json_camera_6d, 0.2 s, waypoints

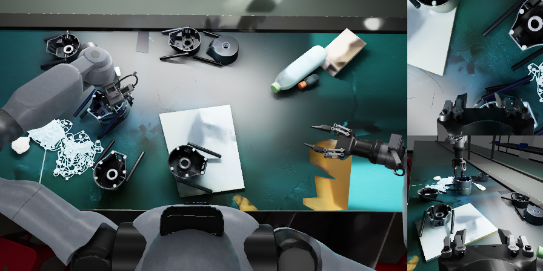R 333 2 931, -82 -24 52, 40 -89 22, 60. L -288 -96 1081, 0 32 95, -87 47 -16, 53. Camera 1156, 1 -31 -95
{"right": {"position": [0.333, 0.002, 0.931], "rotation": [-0.406, -0.385, -0.829, 0.398, -0.891, 0.218], "gripper": 0.060}, "left": {"position": [-0.288, -0.096, 1.081], "rotation": [0.497, 0.824, -0.273, -0.868, 0.470, -0.161], "gripper": 0.053}}

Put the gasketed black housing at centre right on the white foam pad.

{"right": {"position": [0.332, 0.001, 0.931], "rotation": [-0.407, -0.383, -0.829, 0.397, -0.892, 0.217], "gripper": 0.060}, "left": {"position": [-0.312, -0.116, 1.085], "rotation": [0.556, 0.789, -0.261, -0.831, 0.526, -0.180], "gripper": 0.052}}
